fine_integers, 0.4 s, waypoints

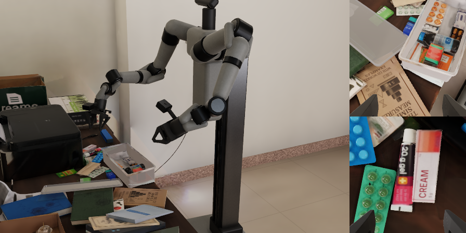R 544 -109 118, 29 29 -91, 72 -69 1, 53. L 388 400 250, 46 -67 -58, -82 -57 0, 49. Base. Camera 788 1720 832, -31 -89 -34, -94 33 0
54389,-10914,11795,-26958,-11476,-5737,5312,38787,40043,25023,21859,-11378,11276,4948,0,0,0

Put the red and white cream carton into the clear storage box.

54950,-12829,11820,-27296,-10657,-5874,5396,38779,40034,25018,21847,-11381,11271,4964,-2,-11,-1
